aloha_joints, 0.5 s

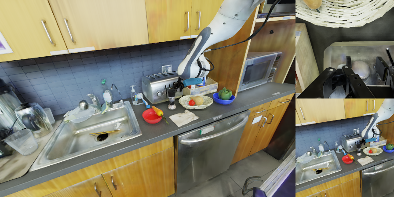R joints 6 33 -5 -116 16 176 -4, 708 -8 100, 46 -1 -89, 15 99 7, 45. Camera 77 559 451, 82 -38 -43, -46 -88 -12
[0.108, 0.576, -0.094, -2.023, 0.271, 3.078, -0.078, 0.52]

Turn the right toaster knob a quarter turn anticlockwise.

[-0.638, 0.673, 0.639, -2.035, 0.476, 3.116, -0.406, 0.53]
